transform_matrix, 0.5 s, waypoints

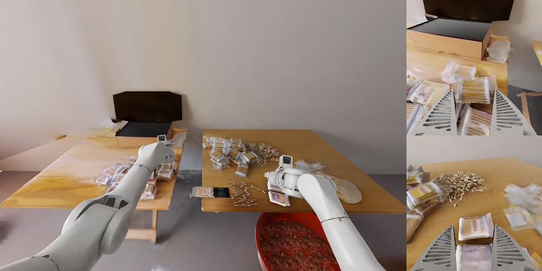R 671 -341 31, 73 -23 -64, -29 -96 0, 84. L 810 258 49, 73 23 -64, 30 -95 0, 84. Base. Camera 42 27 634, 87 1 -50, 0 -100 0
right matrix: 0.614 -0.293 0.733 0.671 -0.185 -0.956 -0.227 -0.341 0.768 0.004 -0.641 0.031; gripper: 0.084
left matrix: 0.611 0.299 0.733 0.810 0.194 -0.954 0.227 0.258 0.767 0.003 -0.641 0.049; gripper: 0.084
base: 0.000 0.000 0.000

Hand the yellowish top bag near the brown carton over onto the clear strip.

right matrix: 0.602 -0.291 0.743 0.672 -0.180 -0.957 -0.229 -0.330 0.778 0.004 -0.629 0.051; gripper: 0.086
left matrix: 0.607 0.296 0.737 0.813 0.193 -0.955 0.224 0.257 0.771 0.006 -0.637 0.047; gripper: 0.048
